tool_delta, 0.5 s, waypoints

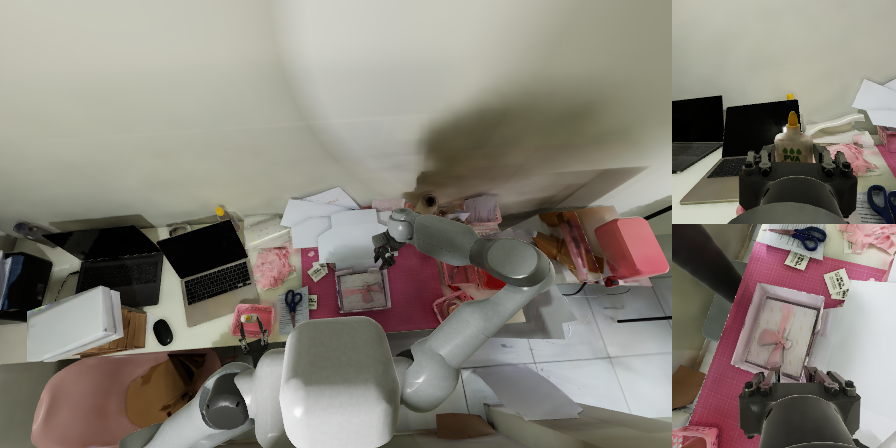R 145 1171 311, -15 97 -18, -40 10 91, 36. L -341 1211 112, -36 10 93, 93 11 35, 57. Camera 1364, -1 92 38, 100 1 0

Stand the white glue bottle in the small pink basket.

R500500500500500500501 L477496500510500490488
